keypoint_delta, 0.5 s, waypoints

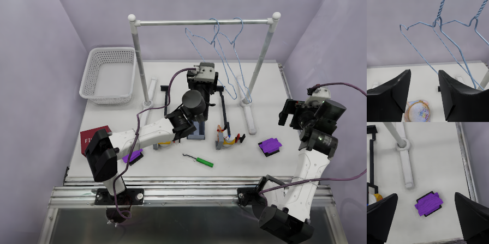R 416 685 424, 10 50 86, 99 1 -12, 86. L 73 563 530, 11 -18 98, 99 -6 -12, 44. Camera 956, 0 87 50, 100 0 0

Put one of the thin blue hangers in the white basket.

R499496500503501502503499500 L519481527509484491519478497
